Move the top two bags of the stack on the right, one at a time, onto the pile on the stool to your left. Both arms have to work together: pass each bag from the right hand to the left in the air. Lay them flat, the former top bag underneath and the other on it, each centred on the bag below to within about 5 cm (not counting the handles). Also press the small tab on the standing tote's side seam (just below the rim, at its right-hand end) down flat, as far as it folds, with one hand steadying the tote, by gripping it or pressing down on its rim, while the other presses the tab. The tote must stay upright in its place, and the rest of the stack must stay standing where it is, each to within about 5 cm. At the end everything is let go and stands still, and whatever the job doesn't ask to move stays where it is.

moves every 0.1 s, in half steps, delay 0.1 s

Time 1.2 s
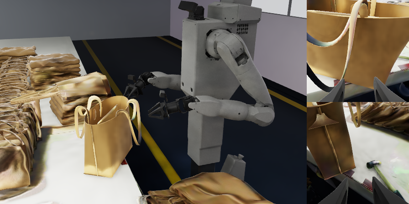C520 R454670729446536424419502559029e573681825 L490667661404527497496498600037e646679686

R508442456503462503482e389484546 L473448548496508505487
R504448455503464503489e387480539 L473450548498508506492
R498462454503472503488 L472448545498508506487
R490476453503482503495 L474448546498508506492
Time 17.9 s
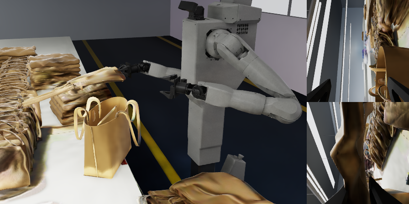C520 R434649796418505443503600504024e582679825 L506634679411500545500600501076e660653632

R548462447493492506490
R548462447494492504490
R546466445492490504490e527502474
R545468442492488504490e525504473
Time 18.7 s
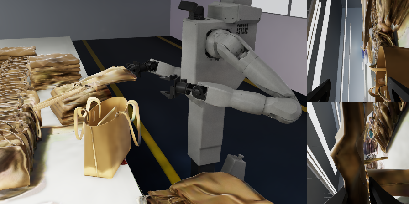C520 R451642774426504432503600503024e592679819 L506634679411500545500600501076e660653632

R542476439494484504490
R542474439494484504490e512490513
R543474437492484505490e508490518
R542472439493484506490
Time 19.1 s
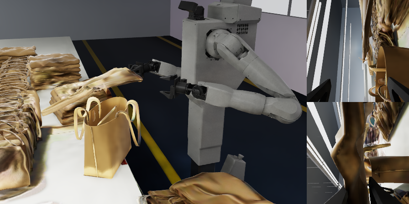C520 R458641762434503425502600502024e594678820 L506634679411500545500600501076e660653632

R542472439493484506490
R542472439492484504490
R540474440492484504490
R527476463492488504490e496494518
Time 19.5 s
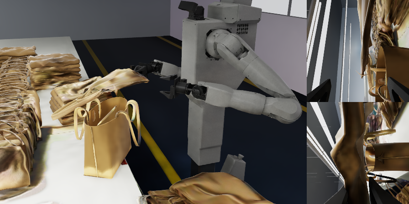C520 R466640750441502419502600502024e595677821 L506634679411500545500600501076e660653632

R523476468493490506490e492494521
R523474466493490506490
R528476459492490504490
R521476474492492504490
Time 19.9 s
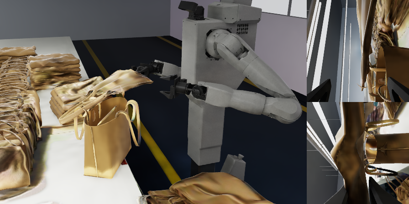C520 R470639743447502415501600502024e594676824 L506634679411500545500600501076e660653632

R515476482492494504490
R513478483492496504490
R514478480492494504490e493498512
R516476480492494504490e490498515
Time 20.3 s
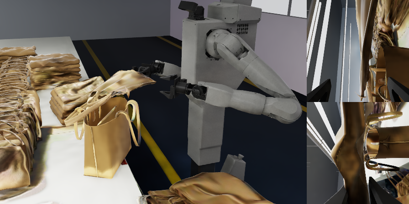C520 R473638739450502413501600502024e594676824 L506634679411500545500600501076e660653632

R513476483492494504490
R511478489492496504490
R509478488492496504490
R511478487492496504490
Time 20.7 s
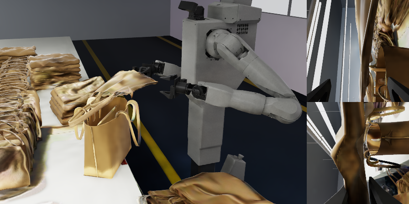C520 R475638736452502412500600502024e593676825 L506634679411500545500600501076e660653632

R511478487492496504490
R507478492493498502490
R504480495493498502490
R506478496492498504490
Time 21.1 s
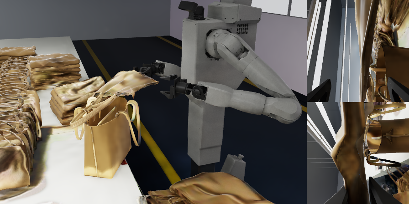C520 R475638735453502412500600502024e593676825 L506634679411500545500600501076e660653632

R506478496490498503490
R505480498490498503490
R505480498492498504490
R503486497
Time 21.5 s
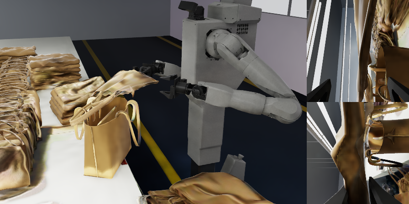C520 R475637734453500412500600500024e592676825 L506634679411500545500600501076e660653632

R503492499
R500494500
R500496500
hold
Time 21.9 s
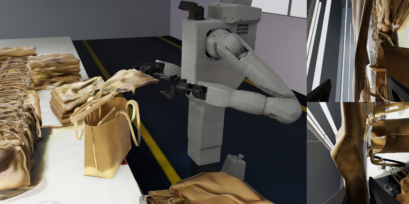C520 R476635734454499411499600499024e592676825 L506634679411500545500600501076e660653632

hold
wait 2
L493500502
L487500506
L471498515500500500494
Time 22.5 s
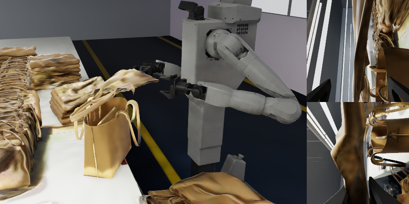C520 R476635734454498411499600499024e592676825 L506633680411499546500600501076e658654631

L457498518500500500494
L444494519499500502489
L442492517499498504493
L459492512
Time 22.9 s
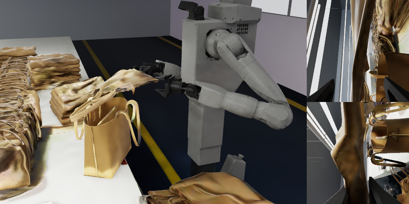C520 R476635734454498411499600499024e592676825 L498634685412500547501600501065e648661630

L465492508501498503494
L469498510500498500494
L470502512
L475494503
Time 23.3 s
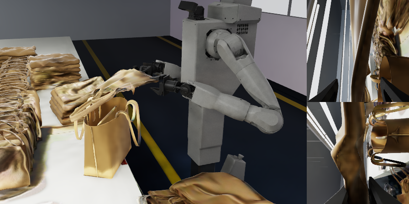C520 R476635734454498411499600499024e592676825 L492634688412500547500600500057e639667632

L482496504
L483500504
L483500504
L483500504
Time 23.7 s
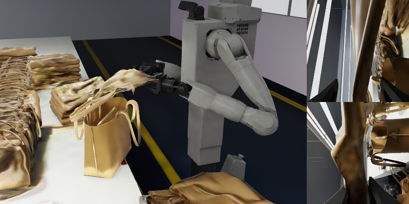C520 R476635734454498411499600499024e592676825 L488633689412500547500600500057e634670633

L486500503
L489500502
L489500500
L493500502500498500460
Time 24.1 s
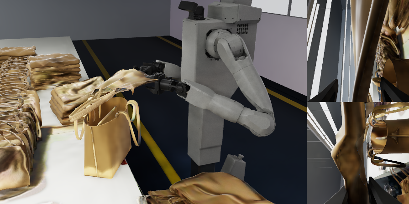C520 R475635734453498412499600499024e592676825 L486633690412500547500600500057e631672634

L496500499500498500460
L498500499502500501460
R501508498 L498496499502500501479
R500506500 L500494500502500501488
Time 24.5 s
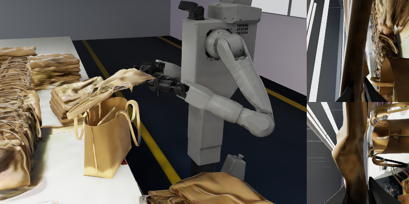C520 R476634734453497412498600498024e592676825 L485635690411501546501600499013e631672634

R500504500 L500494500502500501489
R500504500 L500494500502500501489
R500504500 L500494500
L500494500
L500494500
L500494500
L500494500
L502496501
L502496501
L500496500
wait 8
R500502500500500500532
R499502502500500500532
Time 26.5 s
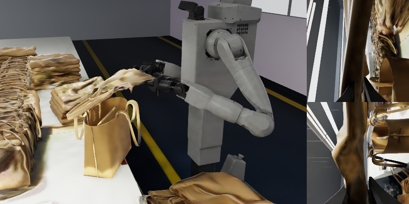C520 R476634734454497412498600498026e592676825 L485635690411502546502600500012e631673634

R505504510501500498527 L503500497499498502490
R507508522503502499507 L508504495
R514508537 L520506482498494499490
R516510549503504499500e540462541 L528508472496490499490
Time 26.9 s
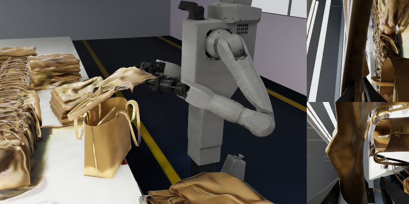C520 R477634736454496411498600496054e595675826 L486634689411500545500600501012e633672635

R509516557504508500500e543460540 L541510464497488497490
R504524557507508498500 L551516461496486494490
R486530559506514500500 L555514457497484497490
R474534557506518502500 L559514458497486497490
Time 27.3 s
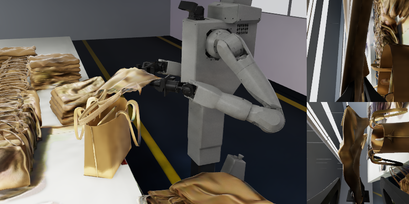C520 R479635747450497413497600498054e603668832 L493633681407499536500600502012e645666635

R468540556506520500500 L560516454497486497490e595440514
R466542558506520500500 L563516451498484495490e599436522
R464538561506522500500 L567514448498482495490e601432534
R464538561506522500500 L570514445497480497490e604430548
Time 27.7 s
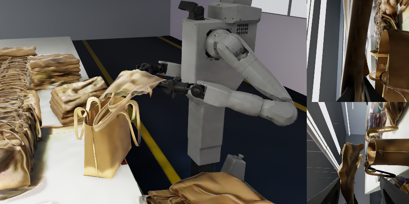C520 R473641757440497420495600501054e608668828 L502633673404499527500600502012e659658638

R466538562504522501500 L573512442497478497490e606428564
R466540562506522502500 L576514439500478496490e606430587
R465540559506522500500 L580514436500476496490e605432608
R465536559506520500500 L582514435500476496490e598440637
